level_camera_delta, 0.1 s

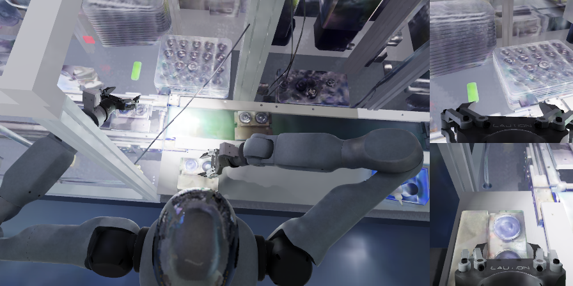R -40 1031 278, -64 77 4, 7 0 100, 63. L -312 924 539, 26 59 76, 94 2 -34, 101. Camera 1061, 2 94 34, 100 -2 0

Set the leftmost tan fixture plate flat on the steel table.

R500500500500500500477
